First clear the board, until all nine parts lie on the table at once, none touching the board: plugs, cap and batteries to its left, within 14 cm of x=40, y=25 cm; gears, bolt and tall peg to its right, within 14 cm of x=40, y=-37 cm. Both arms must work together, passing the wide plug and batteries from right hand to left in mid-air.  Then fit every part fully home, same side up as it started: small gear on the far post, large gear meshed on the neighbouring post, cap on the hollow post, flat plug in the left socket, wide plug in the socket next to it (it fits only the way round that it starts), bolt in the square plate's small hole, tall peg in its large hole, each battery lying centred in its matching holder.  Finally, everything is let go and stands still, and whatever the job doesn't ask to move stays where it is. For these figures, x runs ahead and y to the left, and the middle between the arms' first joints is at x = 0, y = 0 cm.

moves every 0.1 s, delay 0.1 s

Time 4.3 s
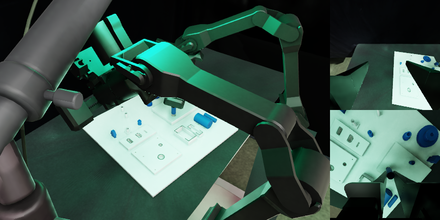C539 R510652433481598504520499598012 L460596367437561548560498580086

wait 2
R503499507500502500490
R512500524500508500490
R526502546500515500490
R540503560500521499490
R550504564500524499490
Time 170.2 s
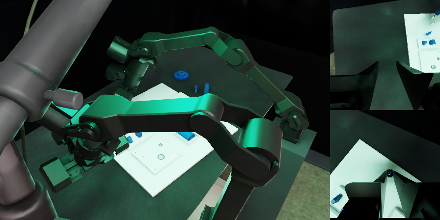C539 R463654443457590509520499598012 L454636353467587536574500568040

hold
hold
R500503500
R500506500
R500505500500500499490
R500504500
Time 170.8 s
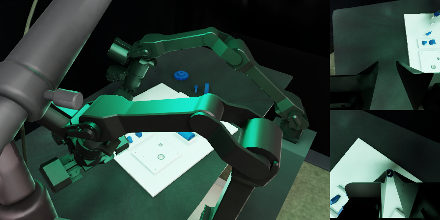C539 R464656443457590509520499598012 L454636353467587536574500568040

R499504500
R500505501
R499505500
R499505500
R500504500
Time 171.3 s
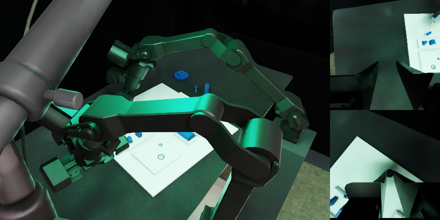C539 R463658443458590509520499598012 L454636353467587536574500568040

R500505500
R500505500
R500504500
R500505500
R499505500
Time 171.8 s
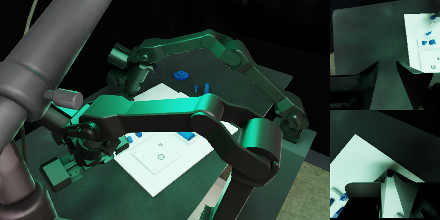C539 R463660443458590509520499598012 L454636353467587536574500568040

R500505500
R500504500
R500502500
hold
hold
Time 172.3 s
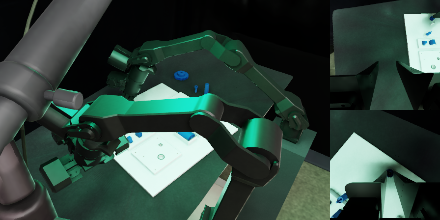C539 R463661443458590509520500598012 L454636353467587536574500568040

hold
R500500500500500500514
R500500500500500500513
R500500500500500500513
hold
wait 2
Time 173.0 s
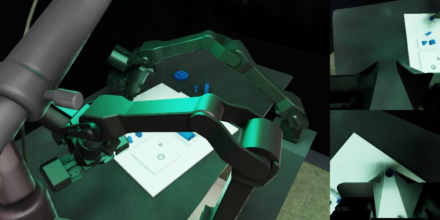C539 R463661443458590509520500598024 L454636353467587536574500568040

hold
R500495500
R500491500
R500490500500500500518
R500490500500500500518
R500494500500500500506
R500497500
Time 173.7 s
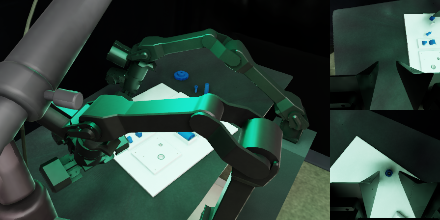C539 R463658443458590509520500598043 L454636353467587536574500568040

hold
hold
R504500509500502500500
R515500534500507500500
R532501565500514500500
R551501588500520500500
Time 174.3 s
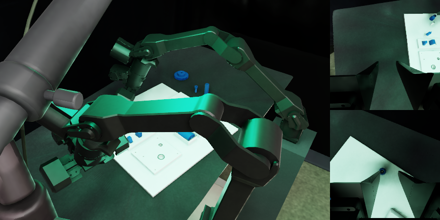C539 R467657451459590512526500597042 L454636353467587536574500568040

R569502597500524500500
R583504594500525500500
R589505581500524500500
R585506563500522500500
R569504543500517501500
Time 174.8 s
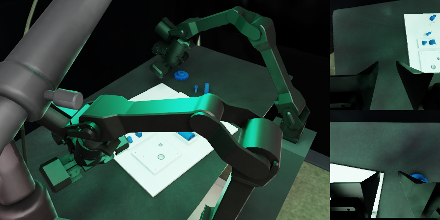C539 R505659495467590527563499578042 L454636353467587536574500568040

R544503524500511501500
R517501509500504500500
R502500501
hold
hold
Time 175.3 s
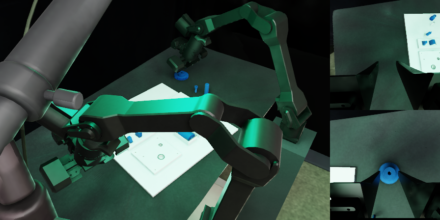C539 R519659503470590532572499569042 L454636353467587536574500568040

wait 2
R500503501
R500508500
R500509500
R500507500
R500506500
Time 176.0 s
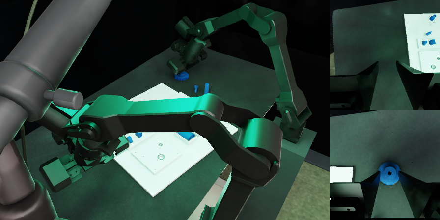C539 R520662503470590531572499569042 L454636353467587536574500568040

R500505500
R499503501500500500460
R499501500500500500460
R500500500500500500471
R501501500500500500472
